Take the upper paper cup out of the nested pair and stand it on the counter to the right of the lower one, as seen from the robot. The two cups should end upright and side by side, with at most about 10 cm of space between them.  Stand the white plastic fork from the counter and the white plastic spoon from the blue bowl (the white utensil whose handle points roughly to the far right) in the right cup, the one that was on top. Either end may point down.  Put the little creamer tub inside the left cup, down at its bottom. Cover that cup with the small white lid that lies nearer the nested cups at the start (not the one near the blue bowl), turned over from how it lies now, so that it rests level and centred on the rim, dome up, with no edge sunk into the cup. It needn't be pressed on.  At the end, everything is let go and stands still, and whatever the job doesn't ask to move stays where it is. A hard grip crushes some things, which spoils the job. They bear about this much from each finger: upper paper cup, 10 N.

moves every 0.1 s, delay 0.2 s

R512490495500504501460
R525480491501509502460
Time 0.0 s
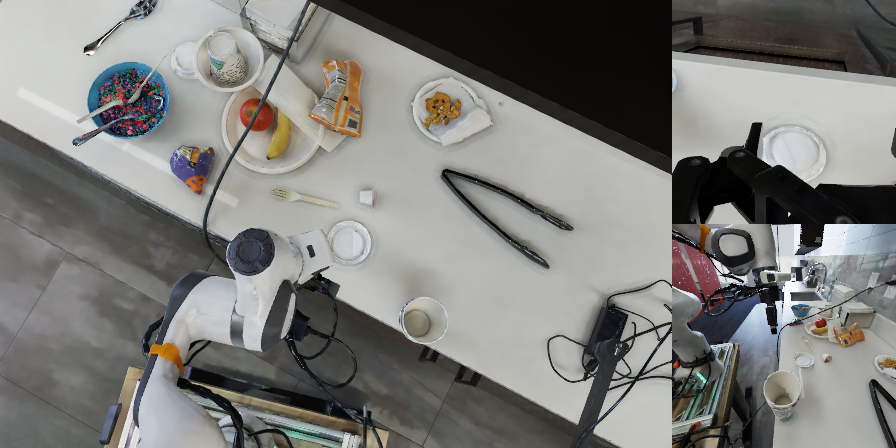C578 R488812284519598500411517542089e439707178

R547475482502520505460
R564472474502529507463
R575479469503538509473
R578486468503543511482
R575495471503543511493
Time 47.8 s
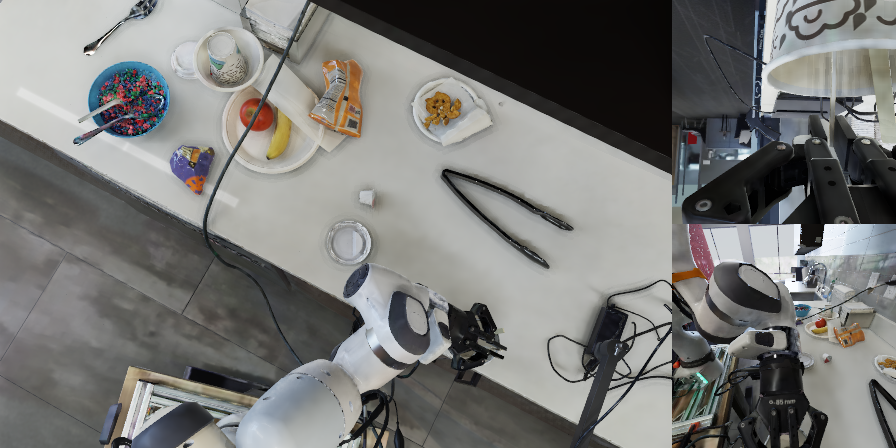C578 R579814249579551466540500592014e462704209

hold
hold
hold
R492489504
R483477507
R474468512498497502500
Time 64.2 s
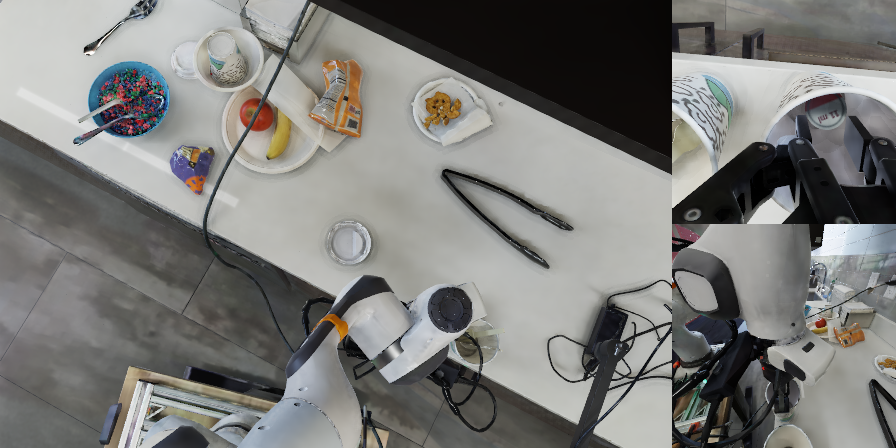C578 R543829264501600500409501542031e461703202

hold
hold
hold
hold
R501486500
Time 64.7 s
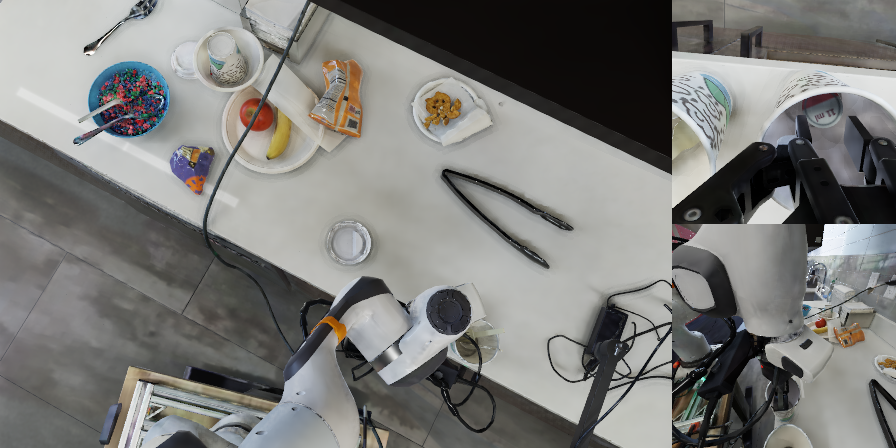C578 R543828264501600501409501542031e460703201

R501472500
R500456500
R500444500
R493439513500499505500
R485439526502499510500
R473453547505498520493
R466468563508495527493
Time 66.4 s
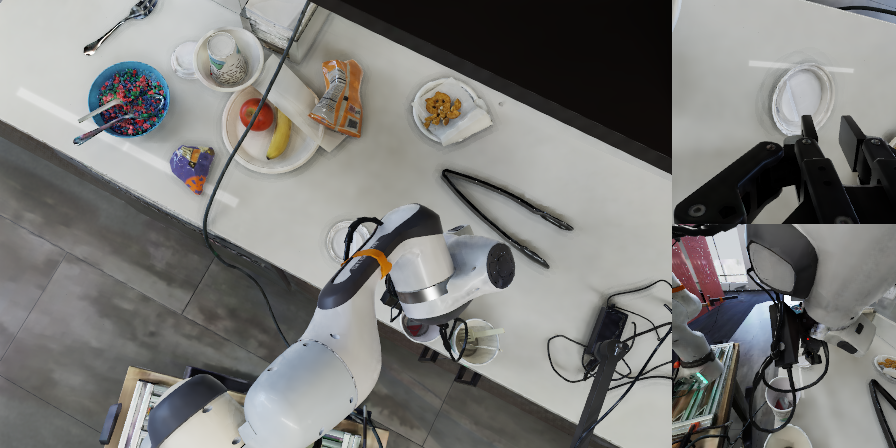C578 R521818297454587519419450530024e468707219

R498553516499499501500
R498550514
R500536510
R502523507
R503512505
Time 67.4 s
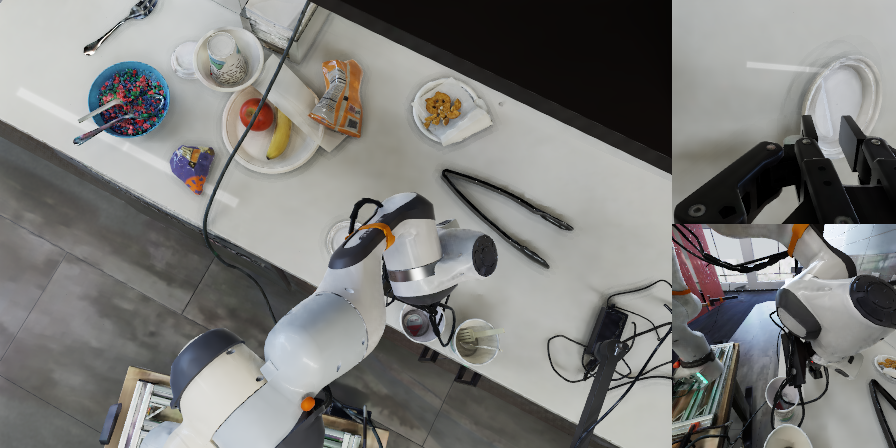C578 R520838303452586518419449529024e472712233

hold
hold
hold
hold
R501499503500490501500
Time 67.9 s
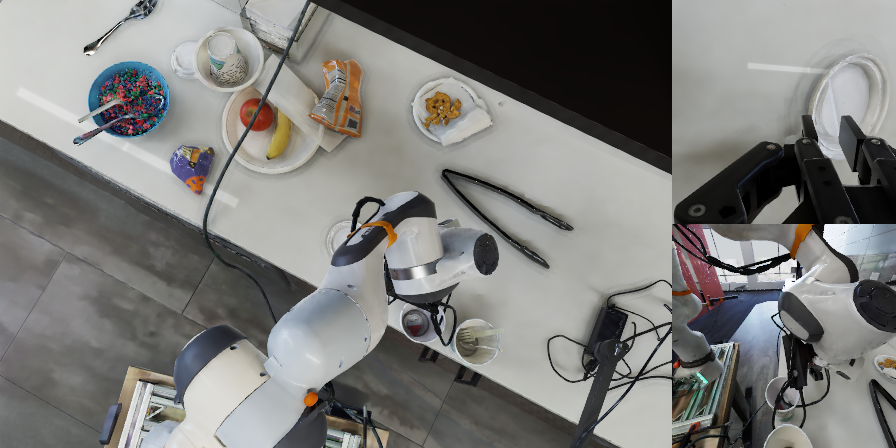C578 R520839303452586517419449529024e473713234

R502499506500480501500
R504499508499471501500
R506501508498467500500
R503510505497475500500
R500518501497484501500
R497521496497491501500
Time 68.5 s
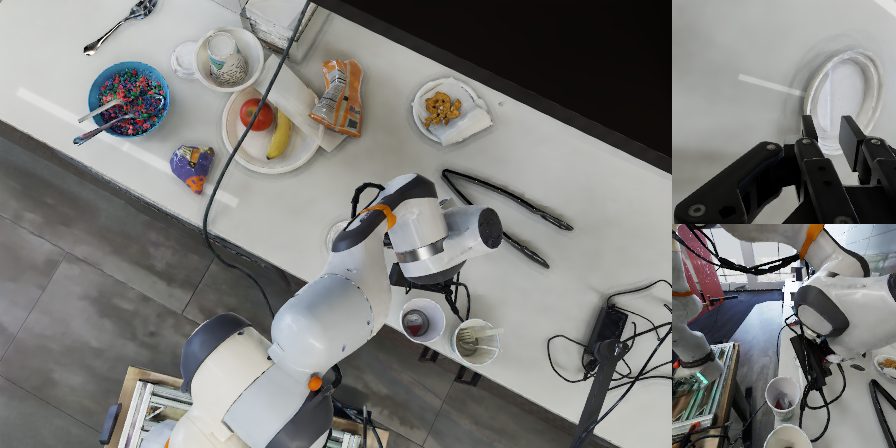C578 R521838307450586507414449508024e475716238

R496519492498494501500
R497513493498496501500
R499508495
R500503496
R501502496
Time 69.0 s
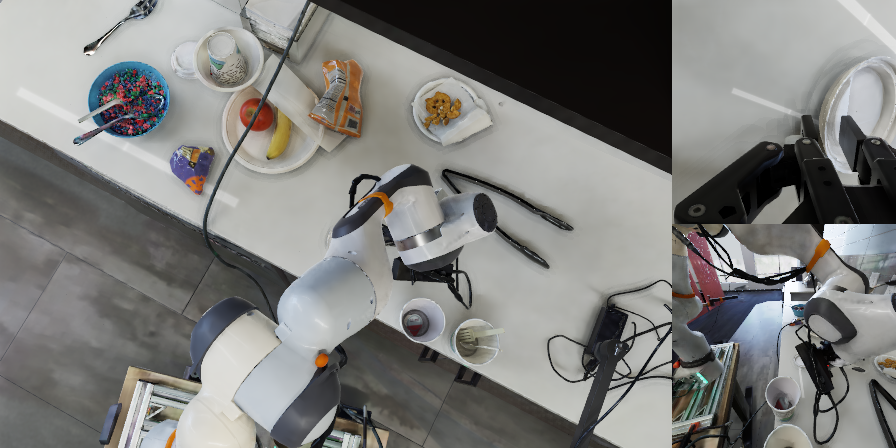C578 R519845308448586501414448501024e477720244

R501501496
R501501496
R501501496
R501501496
R501501496500498500476
R501501496499498500476
R501501497499499500479
R500500498499499500489
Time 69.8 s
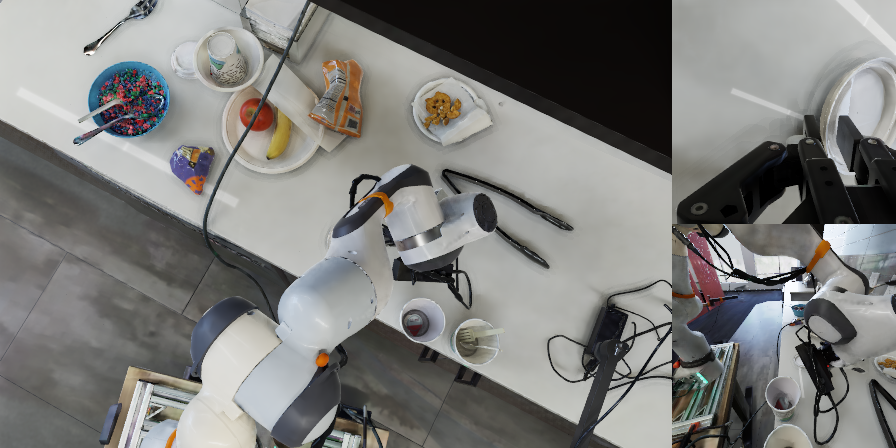C578 R519845307448586501414448501021e477720244

R500500499499499500495
R499500499499500500495
hold
hold
hold
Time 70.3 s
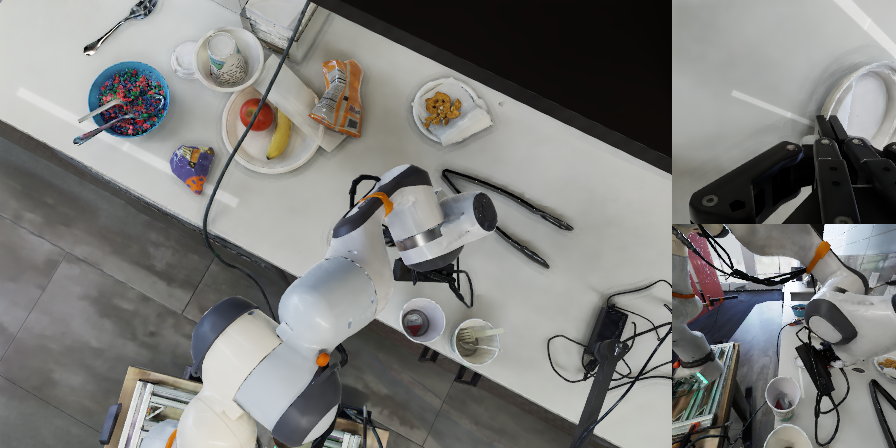C578 R519846307449586500414449500004e477720244

R501487498
R503473498
R503463497499501491496
R501456497499502482496
R496453496499503471496
R488455495500504463496
R480457492501505459496
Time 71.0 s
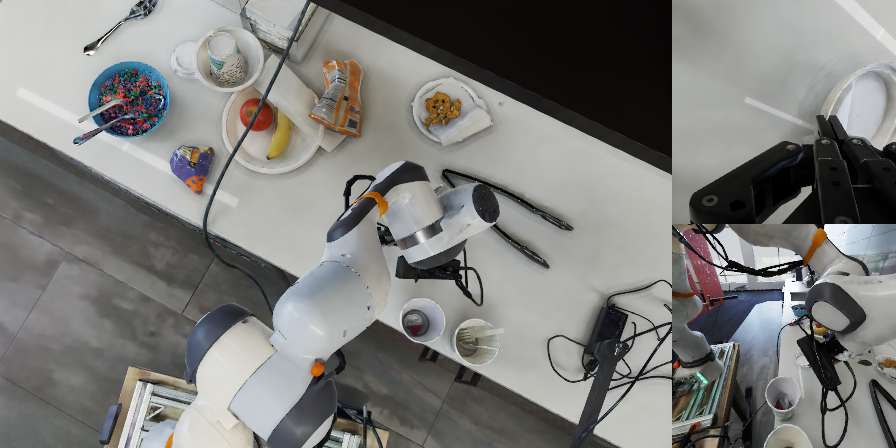C578 R523839306457590496410457500004e475717240

R476459489502505458496
R475464487503504458496
R476469486504503459496
R478480488505503460496
R480489490505503461496
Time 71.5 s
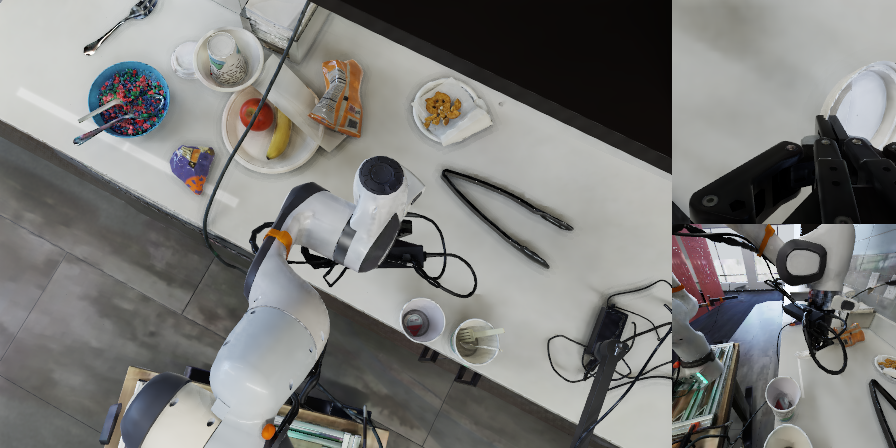C578 R523825305506599490400506502004e462706222

R482497491504502461496
R484502492504502461496
R487504490502502460496
R489504490501503459496
R490505491500503459496
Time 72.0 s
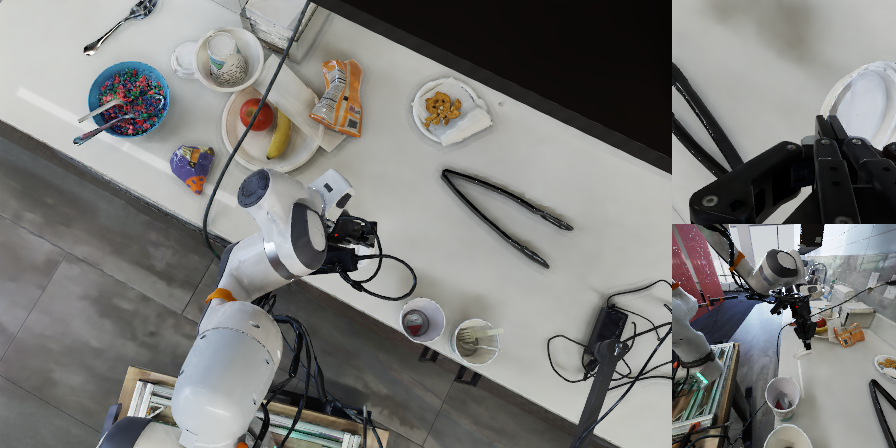C578 R520819302562578489422562502004e455704214

R489507493500503458496
R490510495500502458496
R491511496499502457496
R492515499500502466496
R493518502500501475496
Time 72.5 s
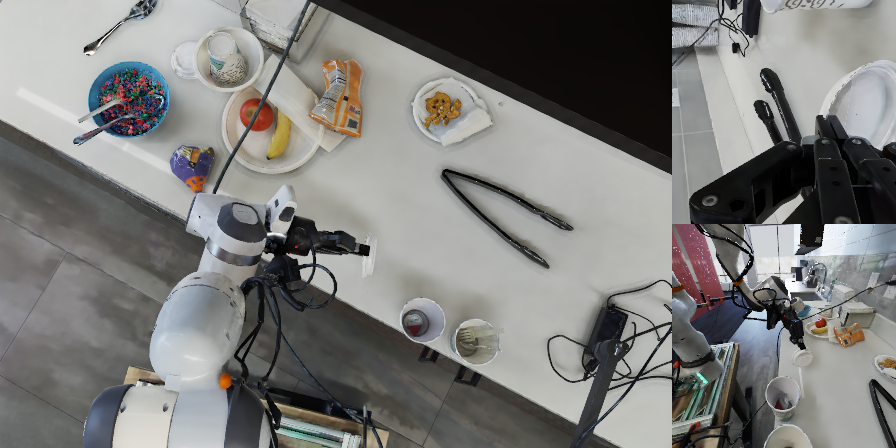C578 R518819298593533485466594502004e452708228

R495522504500501486496
R498521503501501492496
R498514502501501496496
R498507500
R498502499
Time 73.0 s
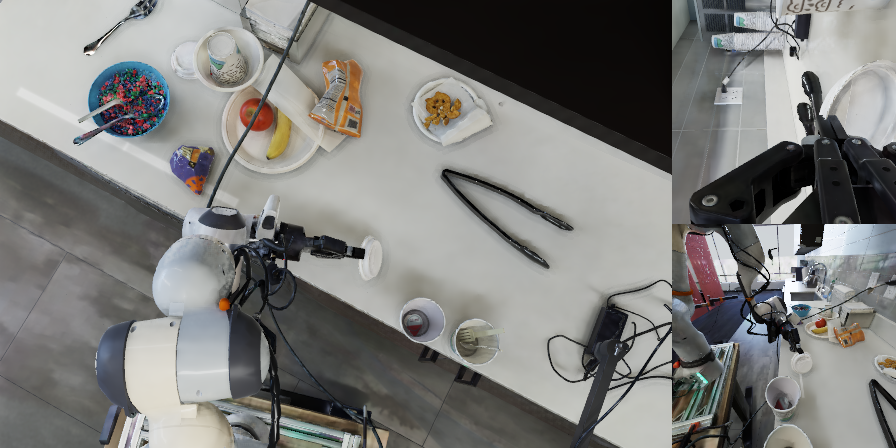C578 R516826298598508484492600500004e451717248

R497499498
R497499498501500499516
R497499497501500499516
R497500497501500500515
R498500496500500500505
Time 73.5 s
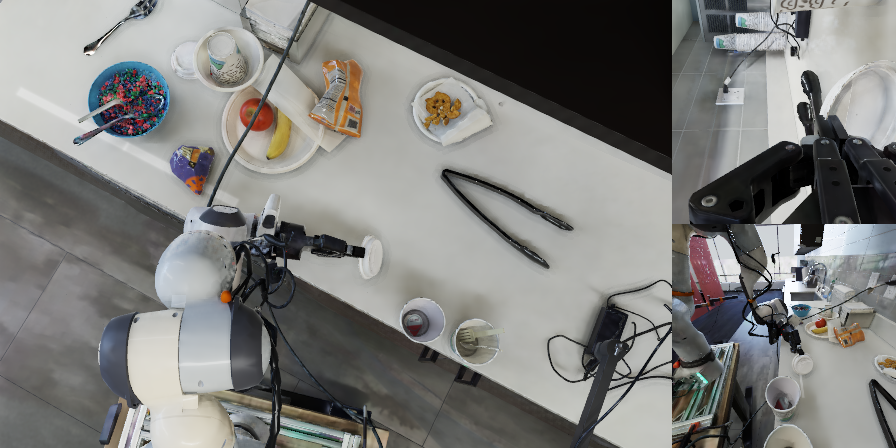C578 R516827299598507484493600501005e451719250

R499500496
R500501495
R500501495
R499501496
R499501497
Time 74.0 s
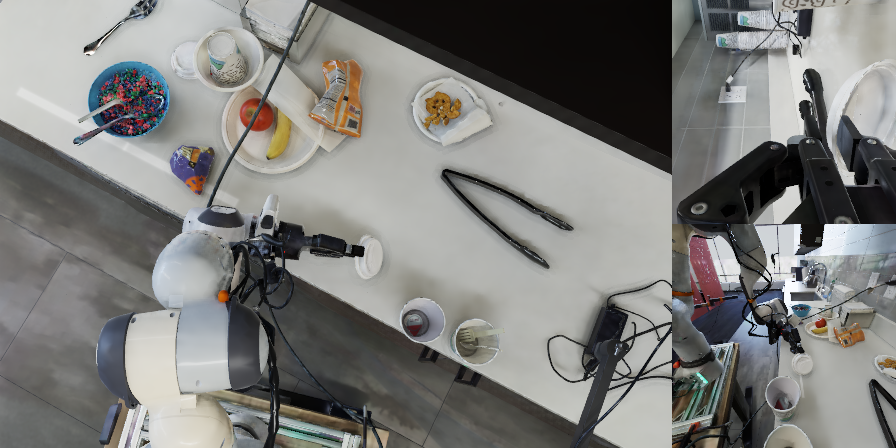C578 R516827299599506485494600501020e451719250

hold
hold
R491506502502500509514
R482513503503500518514
R475519505505500528511
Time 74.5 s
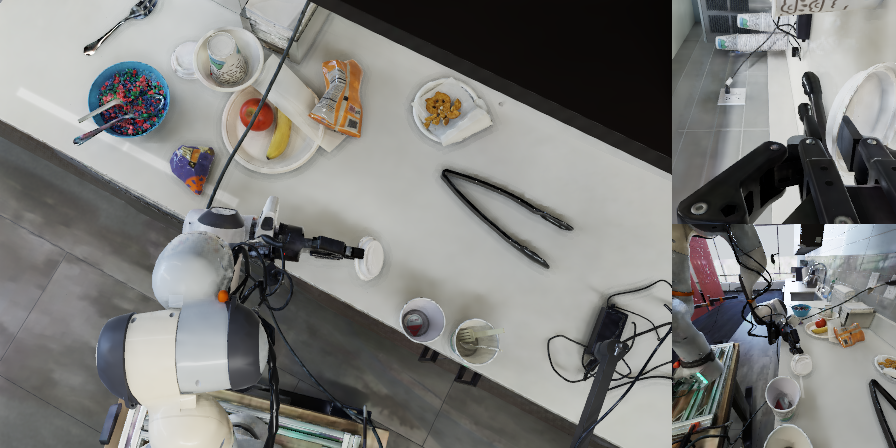C578 R516827298599506484494600501020e450719250

R472519506505499533500
R471515506505499537500
R471513504505498540500
R469504504505498537500
R467496504505497534500
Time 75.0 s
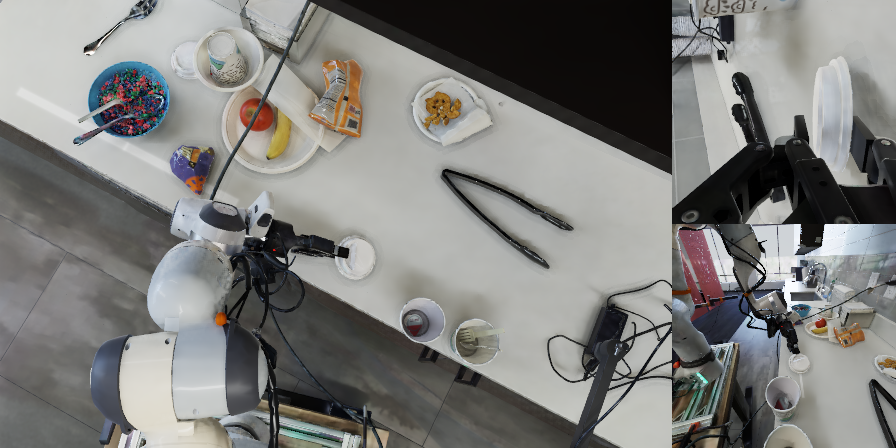C578 R506837300590541484460591509034e451713241

R476492502503497522500
R486492501501496513500
R495495499500496506500
R498499499499497504500
R500500500499497503500
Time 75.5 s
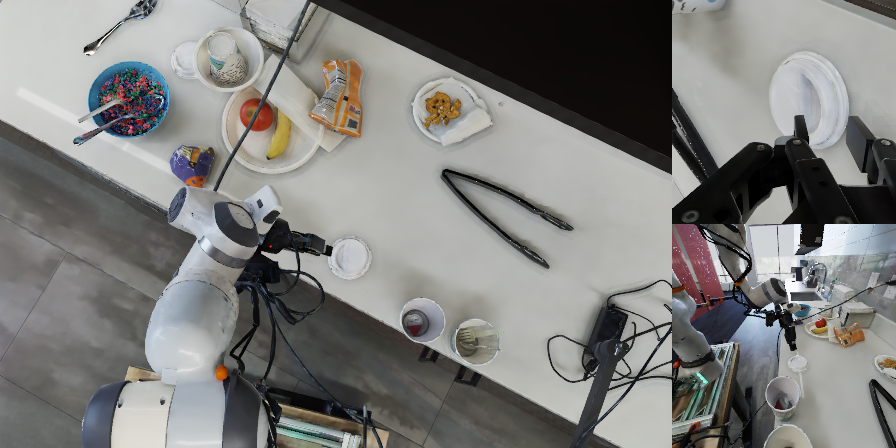C578 R496837301573567487434574514034e452707227

R501499501499497502500
R501498501499498502500
R501497501
R501498501
R500499500
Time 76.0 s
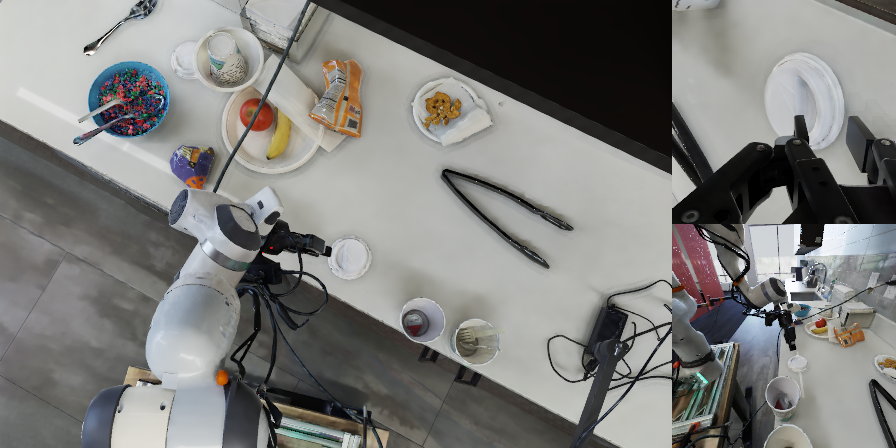C578 R496838301571569488432572512034e452707226

hold
hold
hold
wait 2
R504494500502501512540
R507488499505501524540
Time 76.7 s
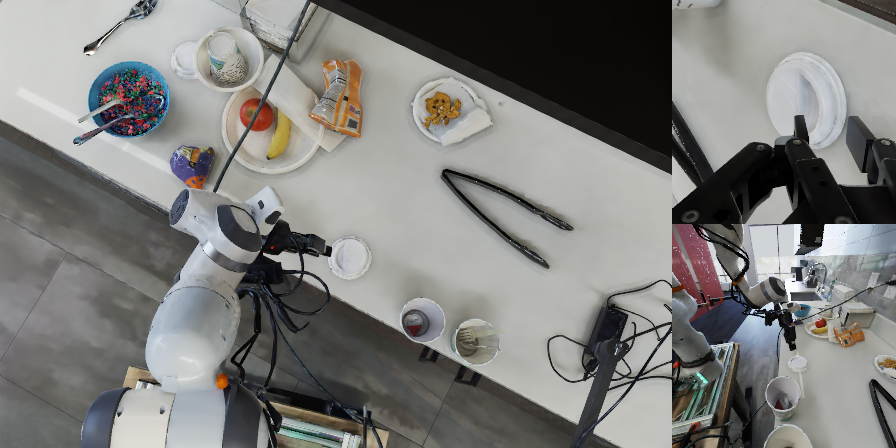C578 R496837301571570488431572512034e452706225

R515483498507501532540
R521479496508501535540
R525488493509501536533
R526500492509501537523
R527512493508501535514
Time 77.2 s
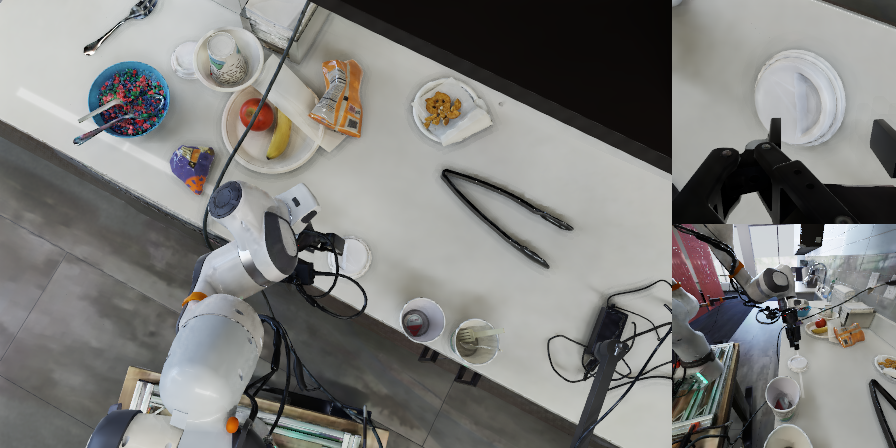C578 R499834302543590491412544518070e454704216

R528518494507501533505
R519517498504500522500
R513513503501499511500
R506510507499498503500
R501508507
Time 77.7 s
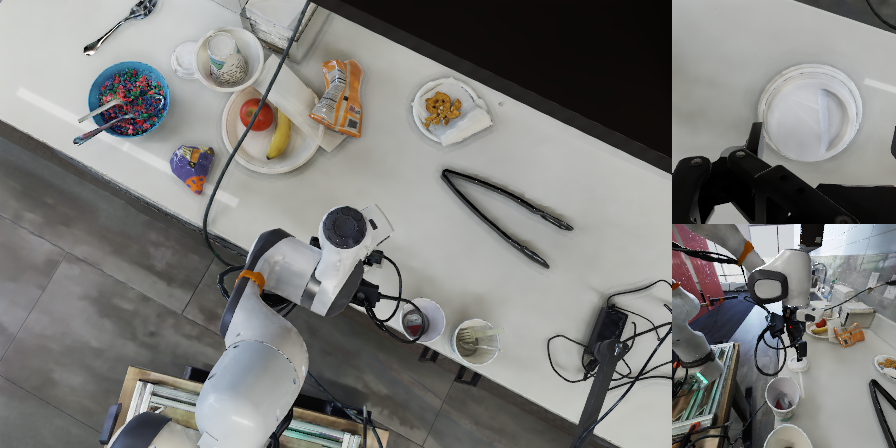C578 R508836297502600502403502523088e458704211

R501506507
R501505507
R501505506
R502504504
R502503501
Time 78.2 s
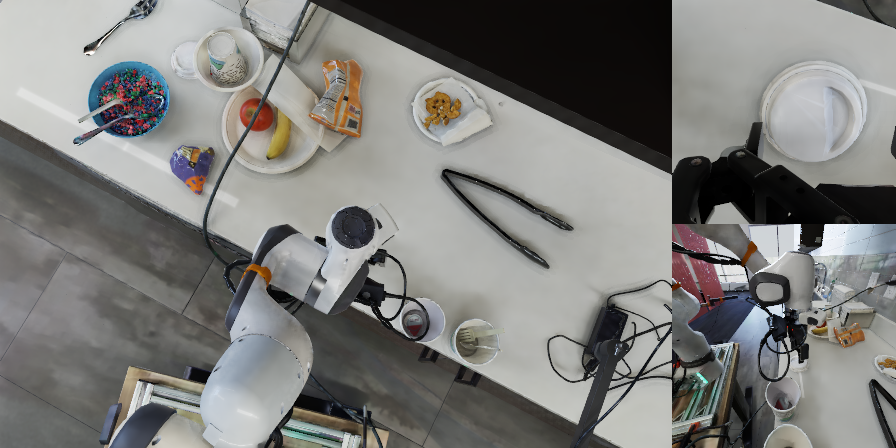C578 R508837298501600502402500521088e459704213

hold
R501499498
R500498498
R499498498
R498498498
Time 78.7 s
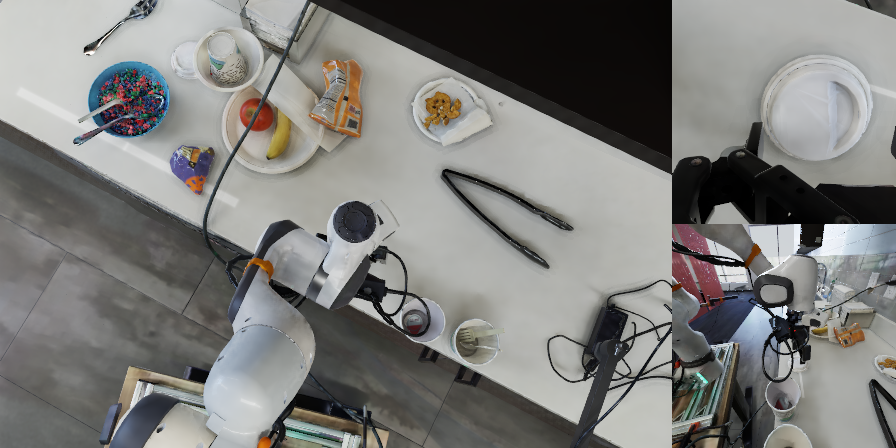C578 R509838300501600501402501521088e460705216

R498498498
R498498498
R498498498
R498498498
R499498498
R499498498
R499499498
R499500498
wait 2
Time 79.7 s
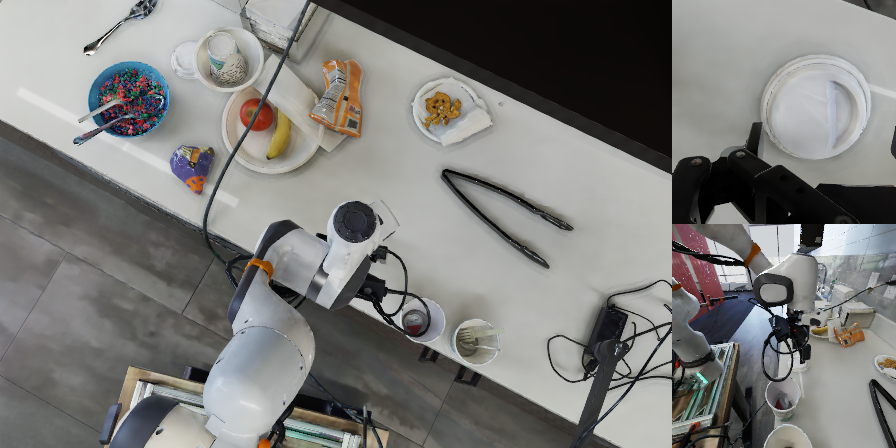C578 R509838300501600501402500521088e460705216

hold
R500508499
R501514499
R502519500
R503523502
R504524505
R505524506
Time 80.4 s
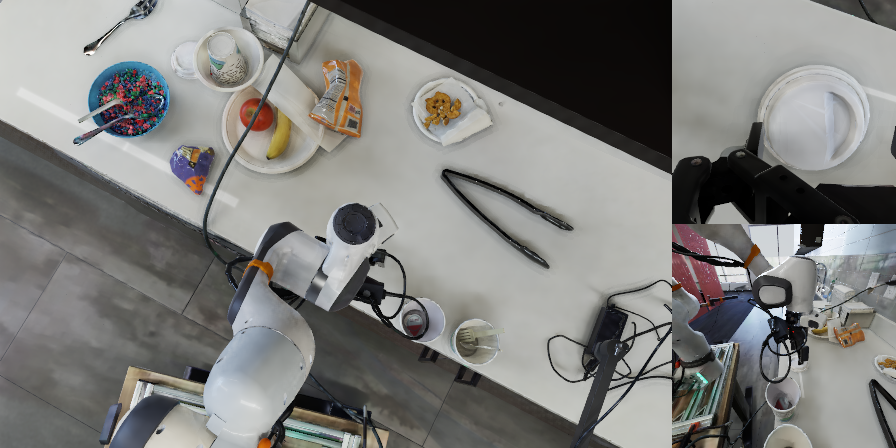C578 R508840298500600499402500521088e460705216

R505521506
R505517506
R504513506
R504509506
R504507506
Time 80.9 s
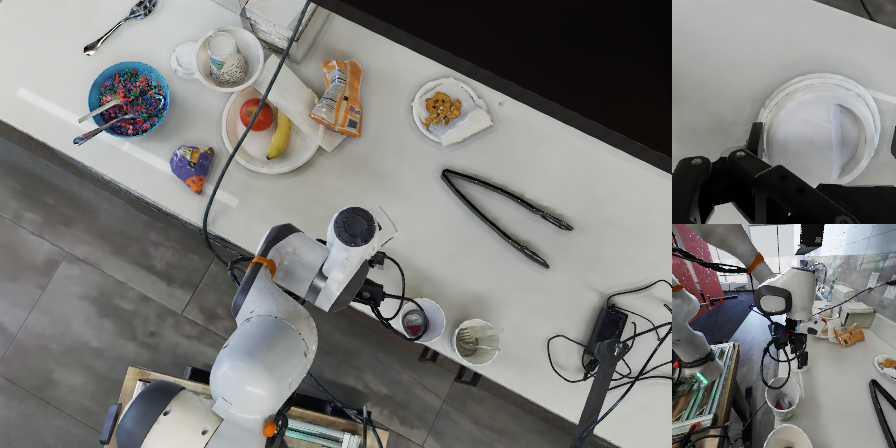C578 R508845298500600499402500521088e461706220

R504507507
R504507507
R503506505
R502505503
R501503502
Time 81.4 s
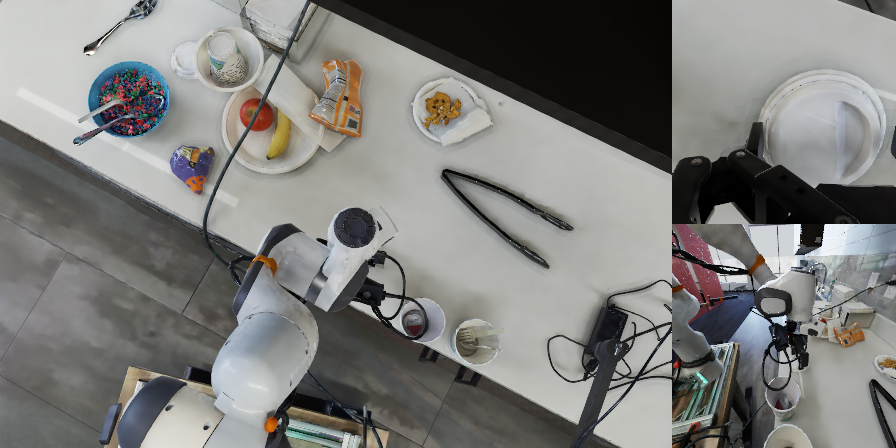C578 R509846298500600500402500521088e461706221

hold
R500499502
R500498502
R500498502
R500498502
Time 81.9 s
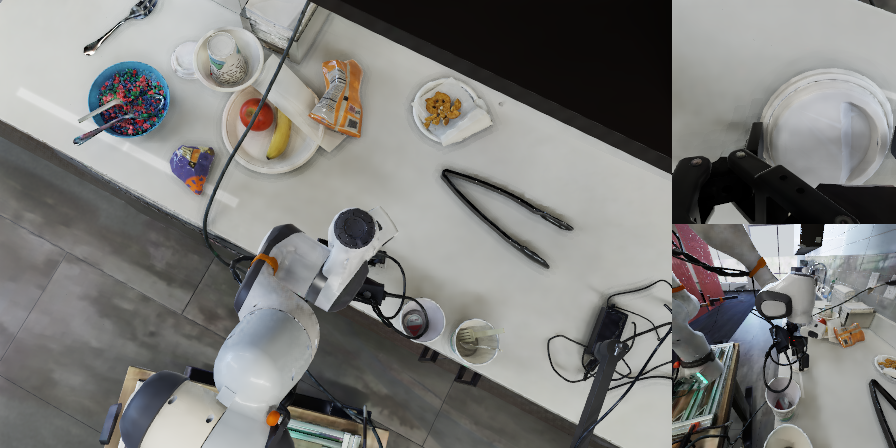C578 R509848299501600501402501521088e462706223

R500498501
hold
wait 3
R499499499499501501460
R499500499499501501460
R499500499499500501460
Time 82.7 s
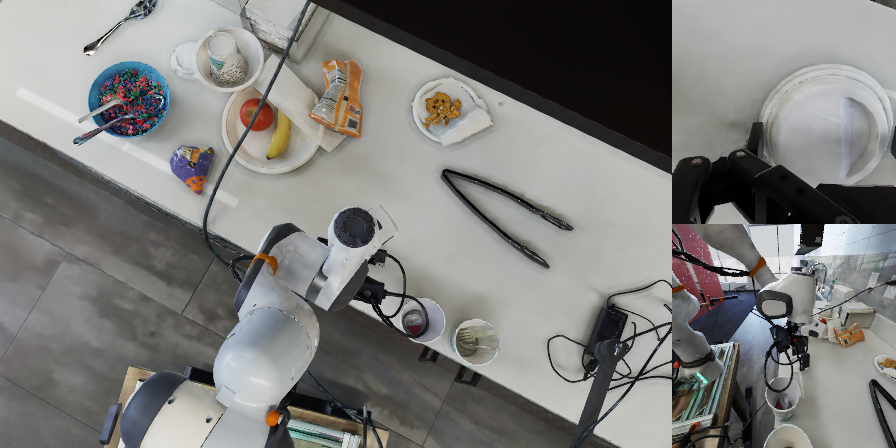C578 R509847299501600501402501521087e462706223

R499500498499500501460
R500500498499500500460
R500500499499500500460
hold
hold
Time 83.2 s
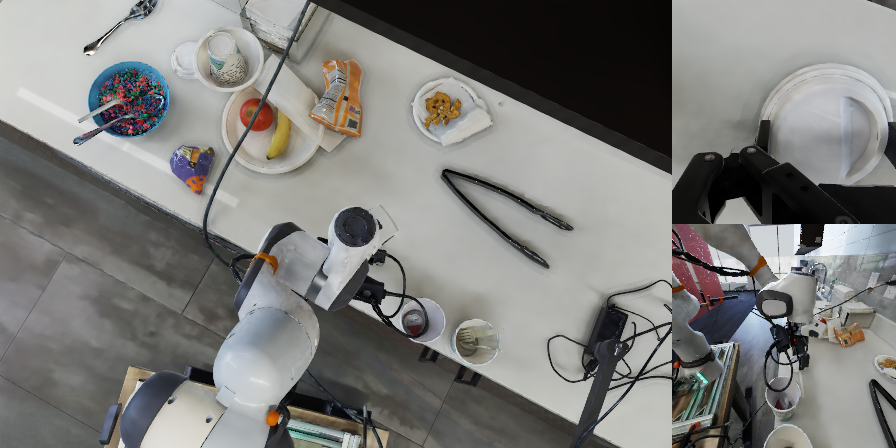C578 R509847299500600501402500521079e462706223

hold
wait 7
R501485499
R501469499
R503448496
R505432493
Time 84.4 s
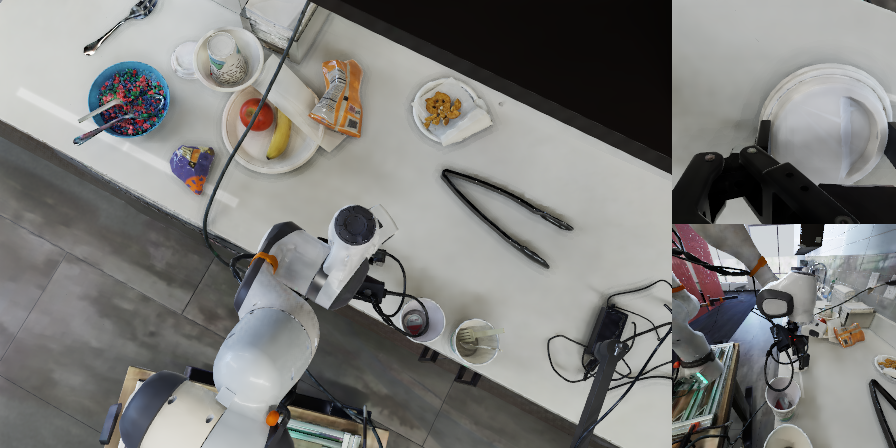C578 R509847299500600500402500521079e462706223

R510419485
R514412478
R525422464
R535435453
R544464443
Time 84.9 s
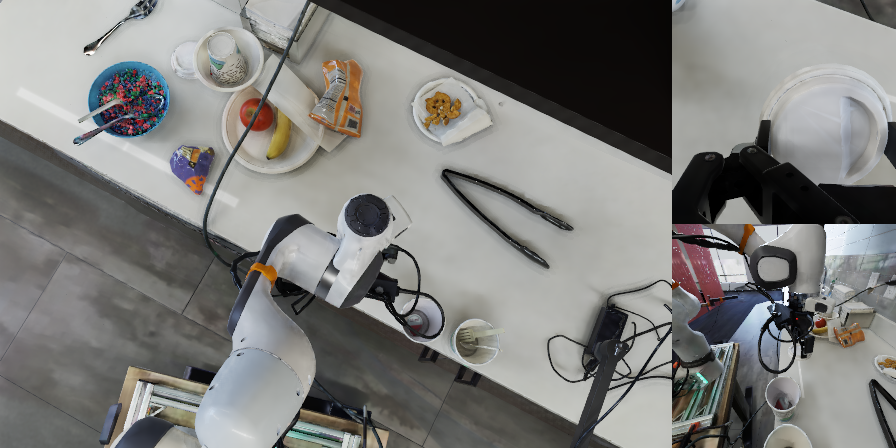C578 R514822296501600498402501521079e458703208

R549488438
R542503446
R532510455502498502490
R515509474502497501490
R504507489502497501490
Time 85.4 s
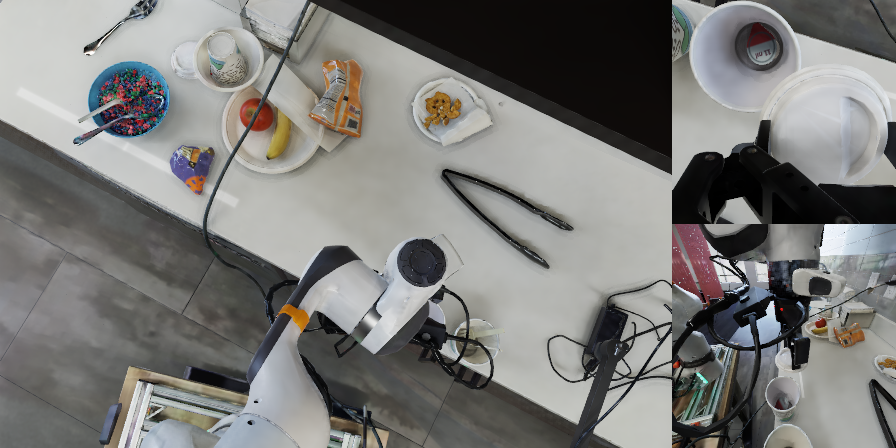C578 R531809278501600499403502524078e455703195

R497505498502497500490
R495504501502497500490
R495504501502497500490
R495504502502497500490
R495503502502498500490
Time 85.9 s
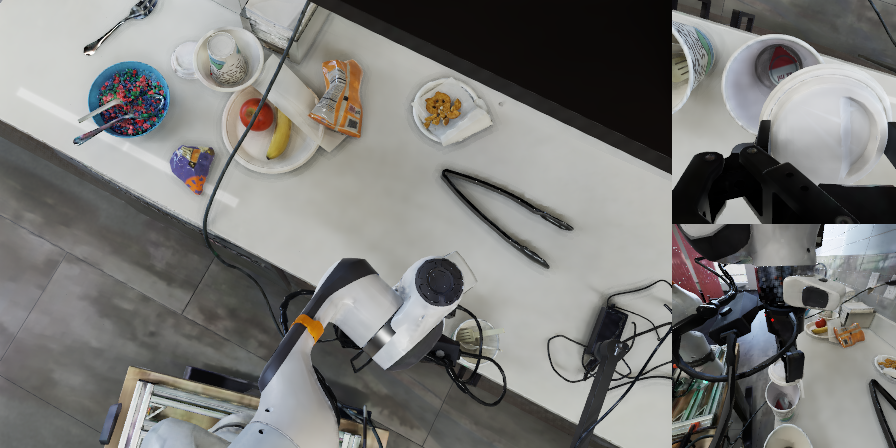C578 R536811271500600498403501524078e455703194

R497502503503499500490
R498500503
R499499502
hold
hold
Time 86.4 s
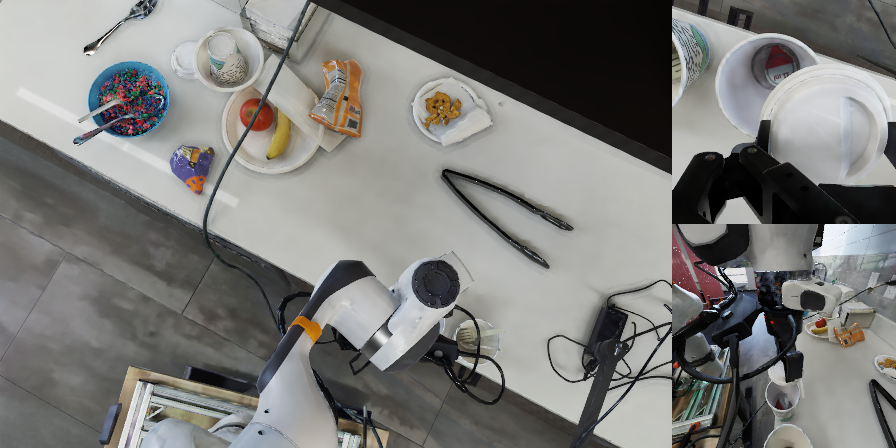C578 R535812271500600499402500521078e455703193

hold
hold
hold
hold
hold
hold
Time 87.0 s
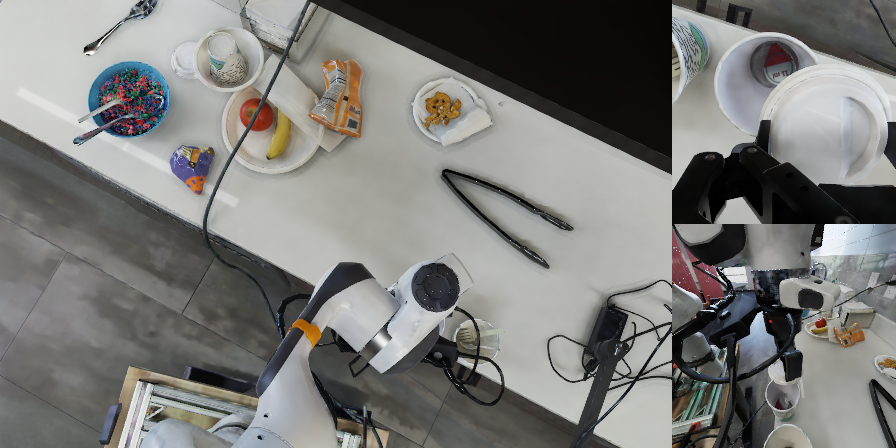C578 R535812271500600501402500522078e455703192

hold
R509504494
R517507487
R525510481
R530512478
R523512484
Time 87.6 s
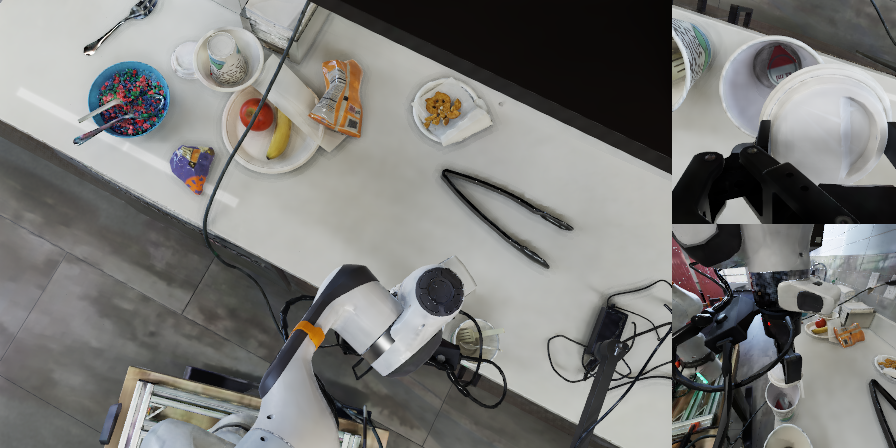C578 R537812270500600501402499522078e455703192

R516511490
R509510497
R506510499
R505509499
R505508499
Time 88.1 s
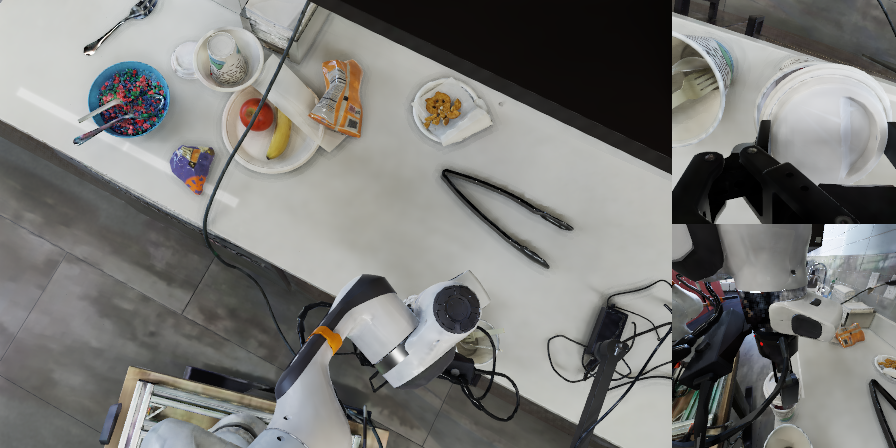C578 R542816265500600502402499522078e457703194

R504506498
R504504498
R504503498
R504502498
R504502498
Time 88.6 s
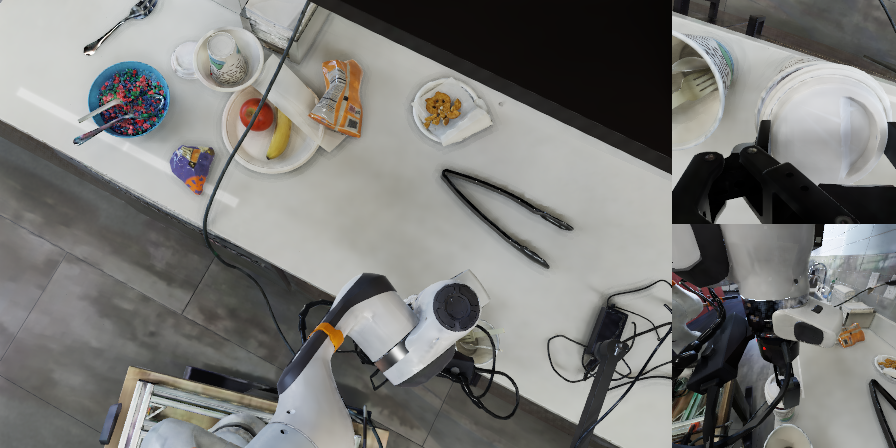C578 R542817265500600501402499521078e458703195

R503502498
R503502499
R502501500
hold
hold
R500498501
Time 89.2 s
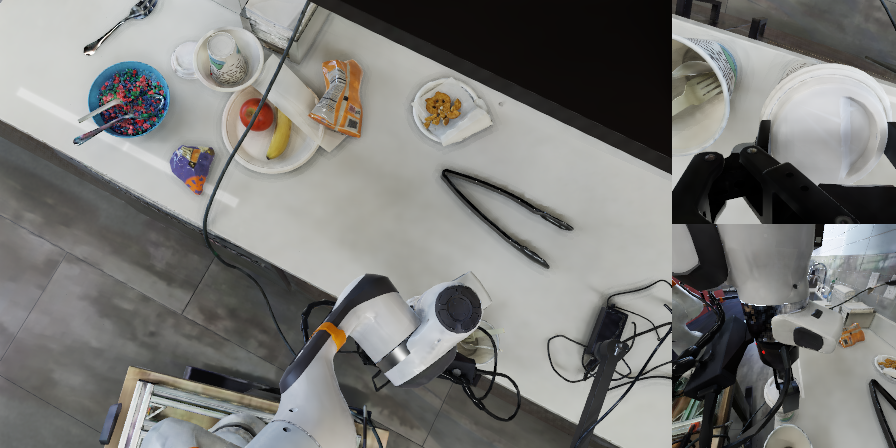C578 R543819264500600501402500522078e458703196

R500498501
hold
hold
hold
R500499500500500500514
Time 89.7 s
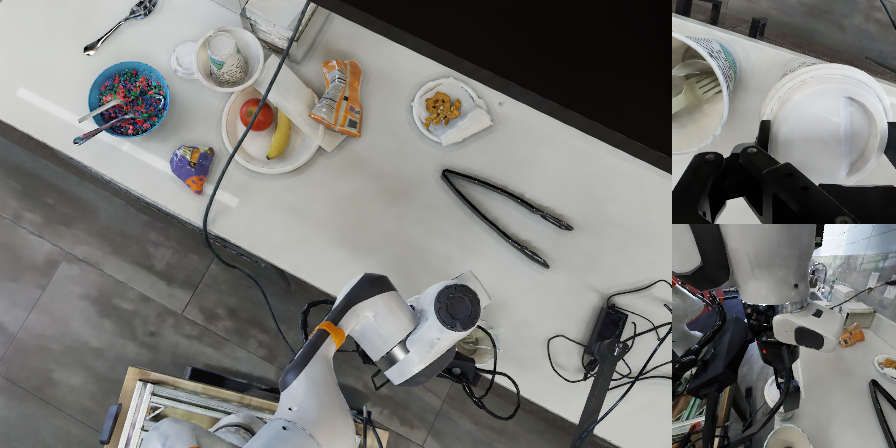C578 R543818265500600501402500522078e458703196

R500499500499500500510
R500499500499500500510
R500499499499500500505
hold
hold
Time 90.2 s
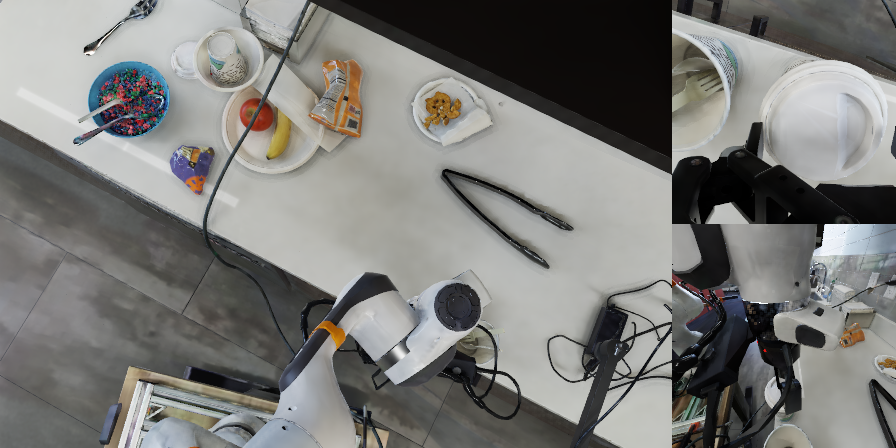C578 R544818265500600501402500521088e458703196

hold
hold
hold
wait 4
R500487499
R500474500
